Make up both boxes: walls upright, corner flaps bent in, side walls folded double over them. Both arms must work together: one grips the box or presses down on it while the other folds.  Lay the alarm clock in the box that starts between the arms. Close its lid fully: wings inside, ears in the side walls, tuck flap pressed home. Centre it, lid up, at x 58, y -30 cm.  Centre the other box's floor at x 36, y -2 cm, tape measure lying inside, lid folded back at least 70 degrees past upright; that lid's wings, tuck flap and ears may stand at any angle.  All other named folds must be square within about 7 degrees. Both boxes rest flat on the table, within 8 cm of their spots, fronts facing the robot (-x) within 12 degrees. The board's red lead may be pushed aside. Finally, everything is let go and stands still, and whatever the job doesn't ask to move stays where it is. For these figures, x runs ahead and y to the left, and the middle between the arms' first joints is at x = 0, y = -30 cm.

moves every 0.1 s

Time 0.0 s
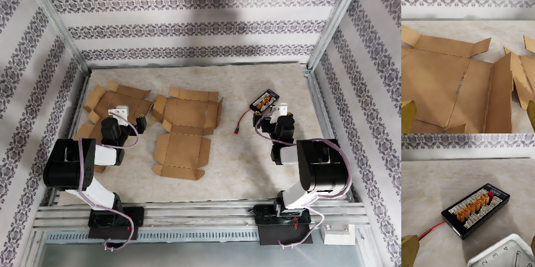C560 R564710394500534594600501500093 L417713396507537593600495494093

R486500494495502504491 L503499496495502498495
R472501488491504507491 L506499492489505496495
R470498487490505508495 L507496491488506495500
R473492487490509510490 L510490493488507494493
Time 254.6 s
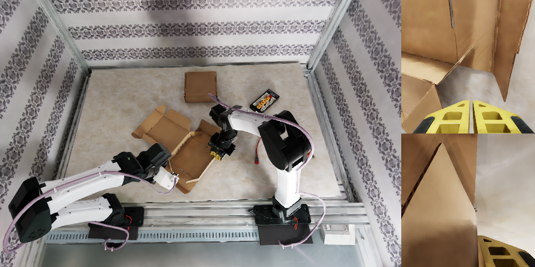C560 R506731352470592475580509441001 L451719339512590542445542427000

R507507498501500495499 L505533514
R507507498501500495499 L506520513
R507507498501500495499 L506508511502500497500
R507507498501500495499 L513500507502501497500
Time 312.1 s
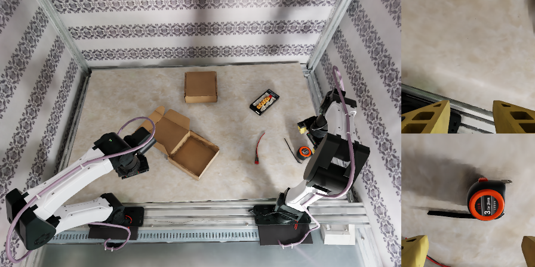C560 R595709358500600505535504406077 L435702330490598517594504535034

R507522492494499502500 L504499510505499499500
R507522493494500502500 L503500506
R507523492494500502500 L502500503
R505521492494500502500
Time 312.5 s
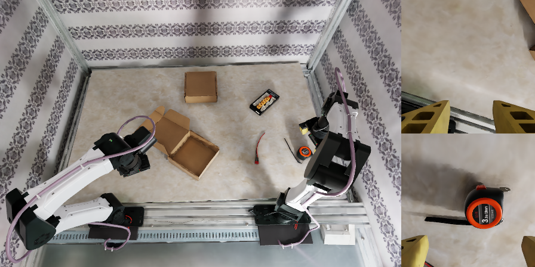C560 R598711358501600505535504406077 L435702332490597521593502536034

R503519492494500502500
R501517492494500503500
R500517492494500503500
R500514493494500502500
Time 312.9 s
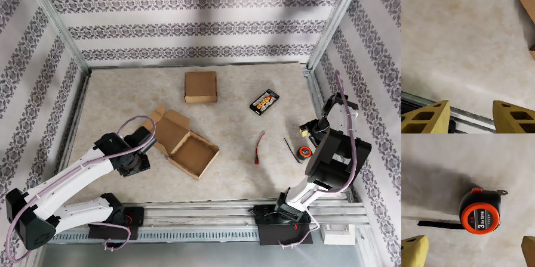C560 R598714357499600502535502406077 L435702332490597521593502535034

R499508496497500501500
R500503498
hold
hold
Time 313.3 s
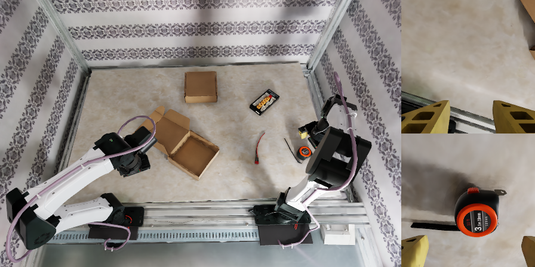C560 R598716357499600500535500406077 L435702332490597520593502535034

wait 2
R500508499
R499516499500502500500
R499523499
R500525501500503500500
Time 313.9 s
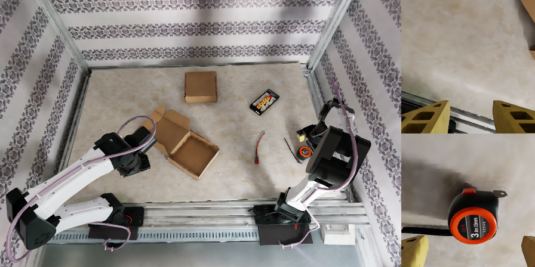C560 R597721355498600499535499406077 L435702332490597520594502535034

R500526503501503499500
R501526504502504499500
R501517504502503499500
R502508506502503499500
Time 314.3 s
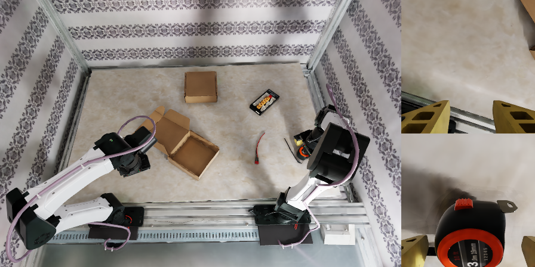C560 R597728354498600498534499406077 L435702332490597520594502535034

R502501506502503499500
R501500504
R500500503501502500484
R500500502500502500484
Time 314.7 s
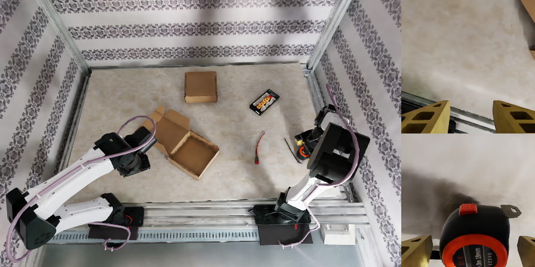C560 R597728355499600499533500406066 L435702332490597520594502535034

R499500502500502500491
R499500501
hold
hold
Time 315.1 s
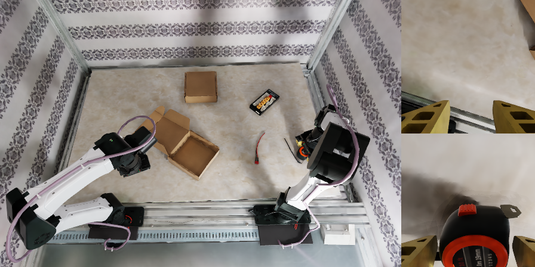C560 R597728355499600499531500405061 L435702332490597520594502535034

R500500501500499500480
R500500501500499500480
R500500501500499500488
R500500501500499500488
R500500500500499500488
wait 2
R500478501
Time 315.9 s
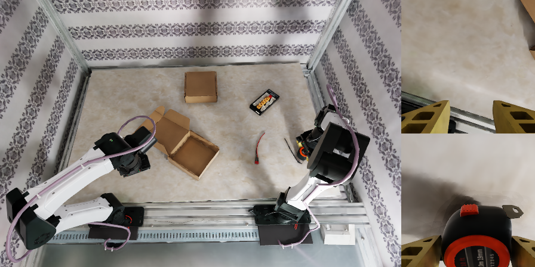C560 R597728355499600499531500405053 L435702332490597520594502535034

R499456501
R490444501
R480441498501497500490
R463452491500492500490
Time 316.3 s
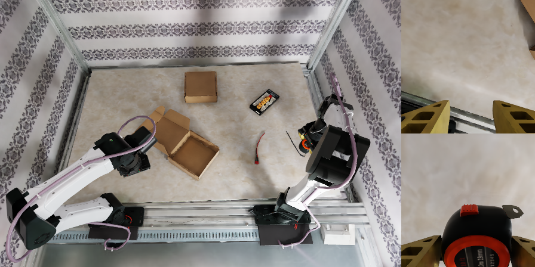C560 R596716359500600501535501406053 L435702332490597520594502535034

R455464488498488501490
R460474488498489501490
R461481490499490501490
R460484492500491500490
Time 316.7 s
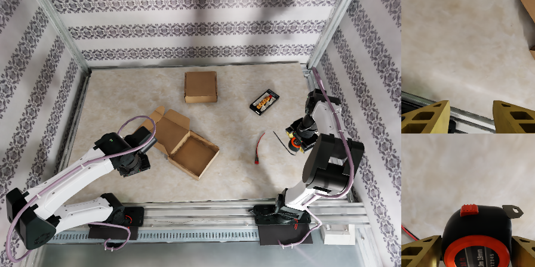C560 R583711358499600499548499413053 L435702332490597520594502535034

R455486493501489500490
R453489491501489500490
R455491489500490500490
R456493487499491500490
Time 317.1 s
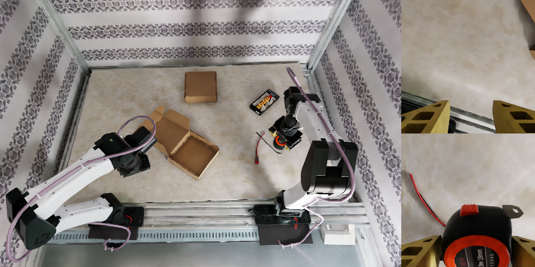C560 R567710359499600500562500422053 L435702332490597520594502535034

R457493488499491500490
R457493488500491500490
R458492489500491500490
R458492491500490500490
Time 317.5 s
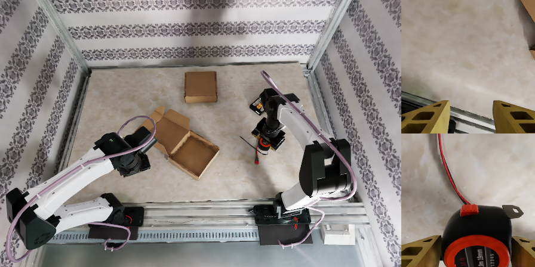C560 R552710358499600499574500432053 L435702332490597520594502535034

R458492493500490500490
R458492496500490500490
R458492498499491500490
R458493498499491500490
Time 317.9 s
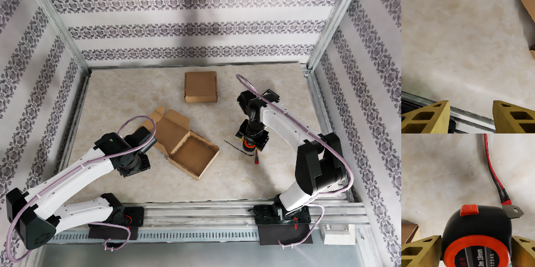C560 R537709358500600499583500444053 L435702332490597520594502535034

R458493498499490500490
R458493497499490500490
R458492496499490500490
R458492496499489500490
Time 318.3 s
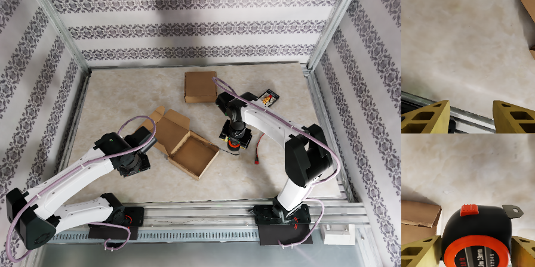C560 R522709358500600500590500457053 L435702332490597520594502535034

R458492496499489500490
R459493495499489500490
R459493495499489500490
R460493495499488500490
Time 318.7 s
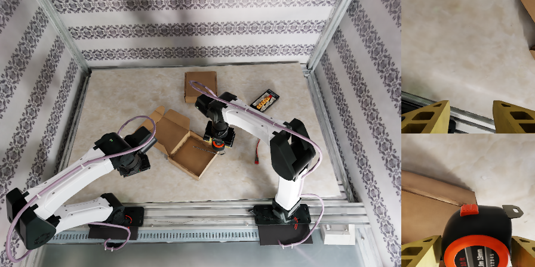C560 R507709359499600500595501470053 L435702332490597520594502535034

R462494495498488499490
R467494495498489499490
R476495494498491499490
R483497493498492499490
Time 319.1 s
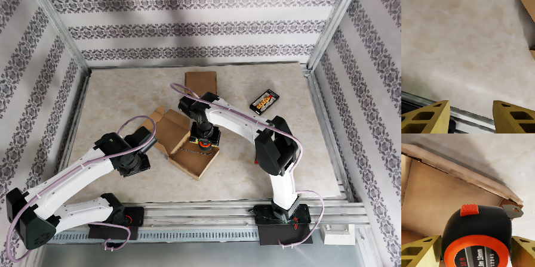C560 R495710359499600500598501480053 L435702332490597520594502535034

R487498493498493499490
R488499494498494499490
R489498495498495499490
R491497495499495499490
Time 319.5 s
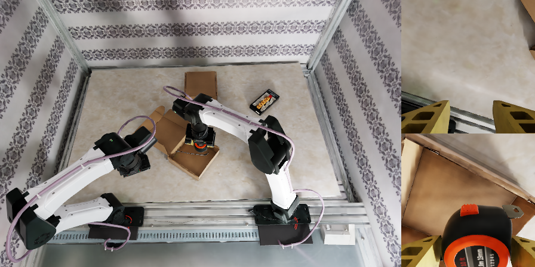C560 R491711359500600500599500485053 L435702332490597520594502535034

R492496495499496500490
R493496494499496500490
R492497495499496500490
R492497496499496500490
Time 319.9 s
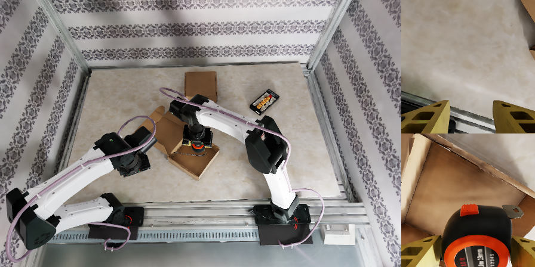C560 R489712359500600500599500487053 L435702332490597520594502535034

R495496496499497500490
R498495496
R499494496
R499493496
R499493496
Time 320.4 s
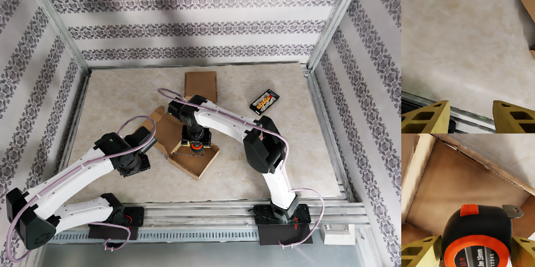C560 R488712359500600500599500489053 L435702332490597520594502535034

R499494496
R500496496
R501498497
R501498498
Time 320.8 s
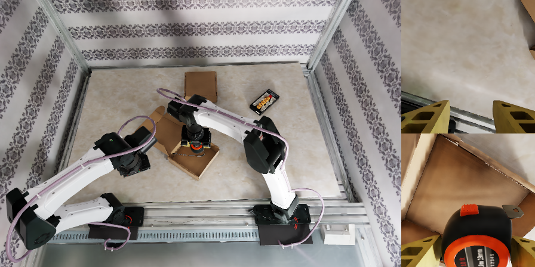C560 R488712358501600499599499490053 L435702332490597520594502535034

R500498499
R499498499
R499498500
R499498500
R499498500
R499498500
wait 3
R500509498
R499519496
R500528496
